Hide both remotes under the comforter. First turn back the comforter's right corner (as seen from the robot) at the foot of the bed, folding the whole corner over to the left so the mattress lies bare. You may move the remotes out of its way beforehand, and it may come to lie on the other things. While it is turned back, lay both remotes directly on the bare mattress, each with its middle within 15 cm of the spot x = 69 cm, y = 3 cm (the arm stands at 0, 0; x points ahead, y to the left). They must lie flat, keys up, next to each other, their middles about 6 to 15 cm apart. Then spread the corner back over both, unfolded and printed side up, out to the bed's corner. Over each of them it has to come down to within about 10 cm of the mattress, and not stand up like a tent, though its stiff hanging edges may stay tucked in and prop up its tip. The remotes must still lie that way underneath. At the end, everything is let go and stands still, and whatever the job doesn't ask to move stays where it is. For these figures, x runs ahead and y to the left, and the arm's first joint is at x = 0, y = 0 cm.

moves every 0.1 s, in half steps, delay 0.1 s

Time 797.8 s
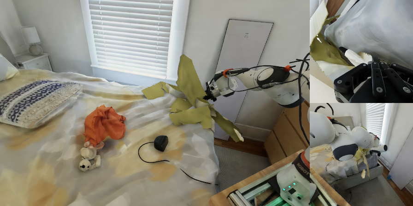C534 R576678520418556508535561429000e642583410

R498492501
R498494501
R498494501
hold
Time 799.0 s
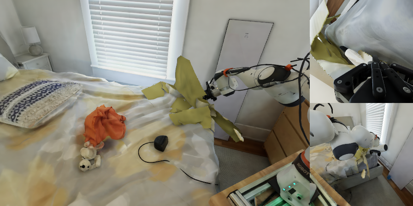C534 R576677520418556508534561429000e643582410

R485500495
R480500491
R476500489
R473500486500494500500
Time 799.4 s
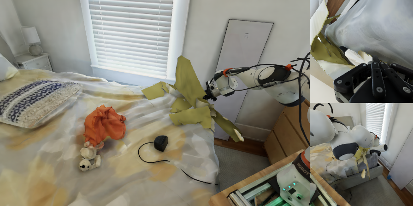C534 R575677520418556509534561429000e643582410

R469500484500494500500
R468500482501494502500e502504499
R468500482501492502500e503504498
R468500482501492502500
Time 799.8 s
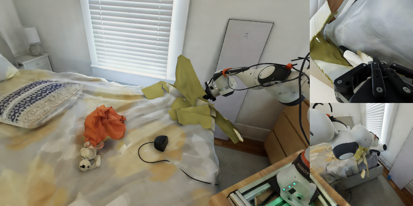C534 R573677518418556508535561429000e642581411

R479500489
R490502495
R497504499
R502504503
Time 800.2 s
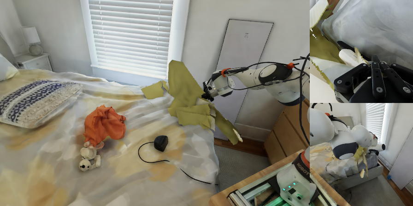C534 R569677516417555505536561430000e643581411

R505504504
R505504504
R505504504
R505506504
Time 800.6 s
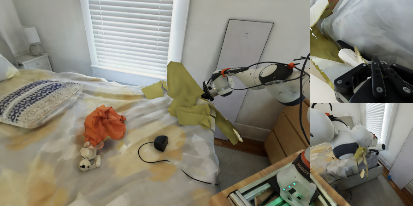C534 R569677516417556505537562431000e643581411

R503506505
R503506505
R501504506
R501502506
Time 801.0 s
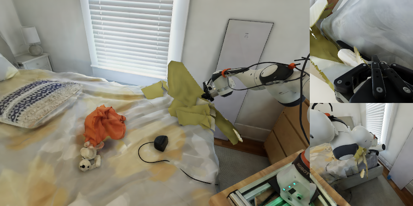C534 R570677516417556505537561430000e643581411

R501502506
R500500504
R499500503
hold
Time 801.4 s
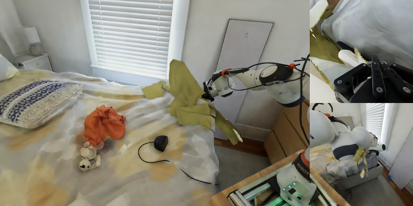C534 R570677516417556505537561430000e643582410

hold
hold
R504500507
R513500513500502500500
R522500517500504500500
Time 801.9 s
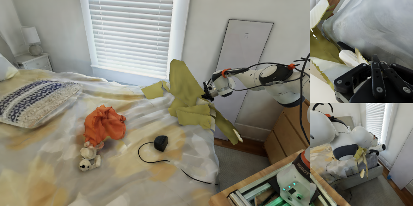C534 R570677517417556506536562430000e643582410

R527500516
R528500515498504504500
R528498515
R516490514495502508500
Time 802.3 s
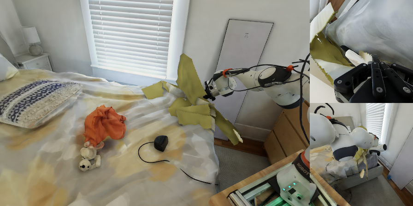C534 R574677520417556509534562429000e642584410

R503484512494502509500
R491484508494502509500
R483484503495502508500
R479488497497500507500
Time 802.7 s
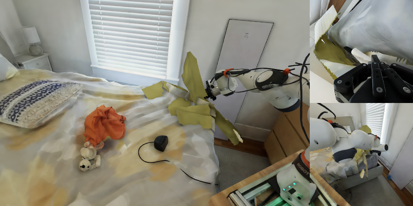C534 R575675522416554509531561427000e640588409

R480490491497498507500e499504498
R486492492497498507500
R486496490499498506500
R488498489499498506500
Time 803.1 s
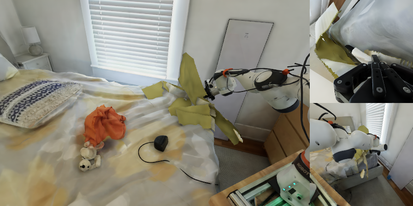C534 R572674522415553509530561427000e639588409

R483498485499498506500
R479498482497496507500
R481498481499496506500
R484498482498496504500e511490503
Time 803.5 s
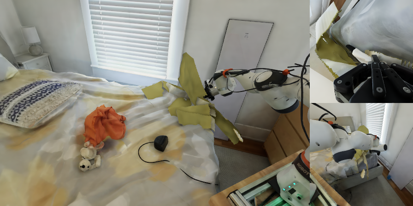C534 R571674522415552509529561426000e639588409

R484498482498496504500
R484498482498496504500
R484498482498496504500
R484498482498496504500
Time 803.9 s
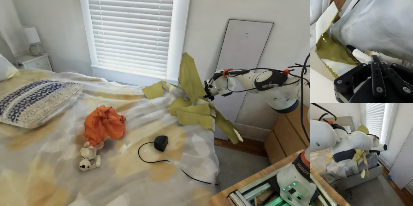C534 R571674522415552509529561426000e639588409

R487498482498496504500
R488500481
R490500485
R492500484
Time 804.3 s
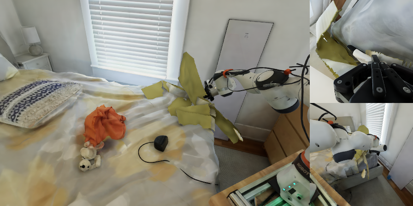C534 R570674522414550510527561425000e640588409

R493502485500494500500
R494502487
R494502487
R494502487
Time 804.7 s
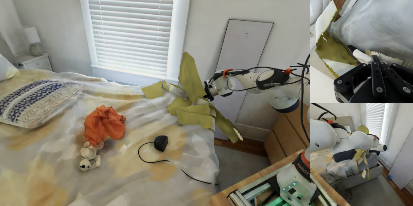C534 R570674522414550509527561425000e640587409

R494502487
R494502487
R495502489
R495502489
R495502489
R495502489
R495502489
R513498499501498494500
R531494511501502490500
R549490521502506485500
R567486531503510482500
R584472540501514478500
R592458542500516477500e548422512
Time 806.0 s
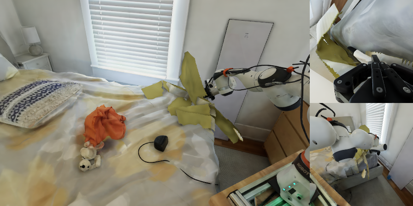C534 R572673523416553511529561426000e642584410

R594434533498518471500
R593414524496518467500
R591400514495518465500
R593392505494518464500
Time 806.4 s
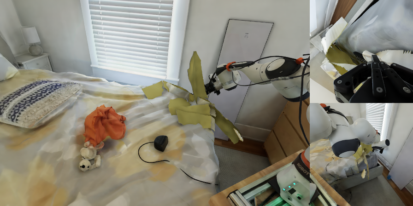C534 R582665528423562517529558424000e648572411

R594392500494520464500
R597392496494522464500
R578422496495518473500
R558452494496512482500
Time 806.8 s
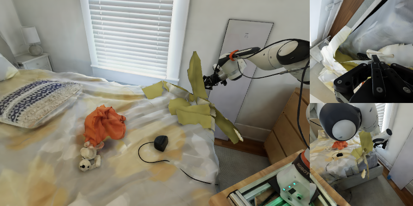C534 R591650529434572521532552421000e652553411

R541478498497510488500
R532492506500508493500
R526494512501508494500
R525488517501508494500
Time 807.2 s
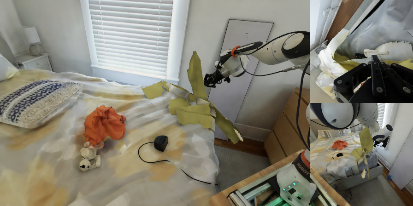C534 R594647527438576520533548419000e653546409

R520484516502506496500
R513484513e505494497
R505490508
R499496503
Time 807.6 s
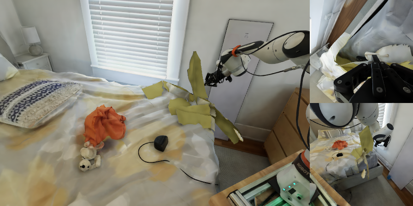C534 R597646529440577522532548419000e653545409

R496502500
R496502500
R496502500
hold
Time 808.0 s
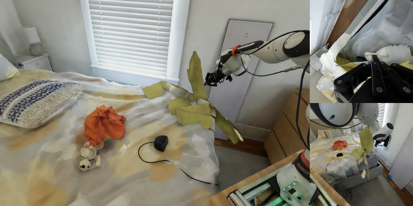C534 R597646529441577522532548418000e653544409

hold
hold
R499504503
R499504503
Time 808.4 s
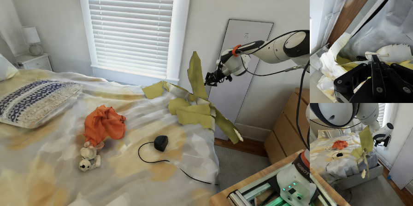C534 R597645529440577522532548418000e654544409

R499504503
hold
hold
R499498503
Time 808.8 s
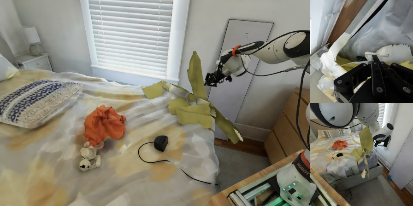C534 R597646529440577522531548418000e654545409

R500498504
R500498504
R500498504471536511500
R499498503443572522500
R499500503422600530500
R498498501412612534500
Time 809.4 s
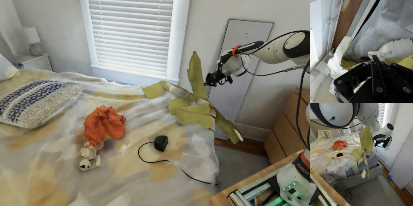C534 R597646529440576523510536407000e653545409

R496494498406616535500
R496486498405618536500
R498484497403618537500
R500482496403620537500
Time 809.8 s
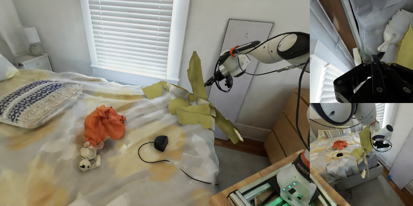C534 R597648530439576524451488414000e648544410

R500482496403620537500
R499482494403620537500
R497482492403620537500
R497482492401620538500
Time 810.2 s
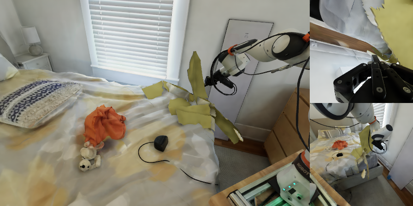C534 R597648530440576525420446474000e643543410

R499482494402620540500
R499482494402620540500
R499482494402622540500
R497482495402622540500
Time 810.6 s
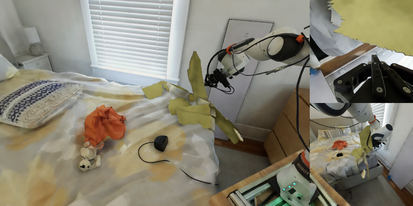C534 R597648530441577524440438550000e639542410

R495482496402622540500
R494482494402622540500
R494482494402624540500
R494482494402624543500
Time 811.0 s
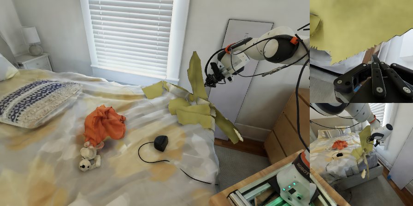C534 R597648530442578524497468595000e635542409

R494480494405622541500
R494480494429590533500
R494480494429590533500
R492480495422598534500
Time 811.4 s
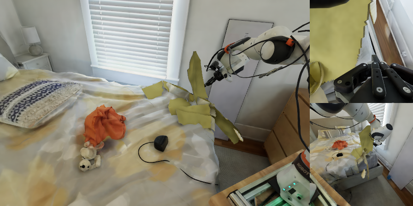C534 R597648530442578524552512585000e633542409

R495480496411612539500
R493480497435582529500
R491482496461550520500
R491482496480524513500
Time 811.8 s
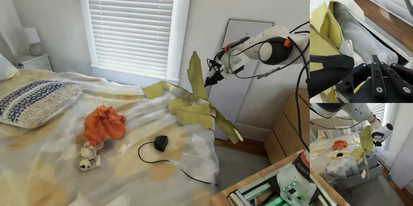C534 R598648530442578523578545543000e631542409

R491482496489512509500
R492482498494506509500
R492482498495504508500
R493484497
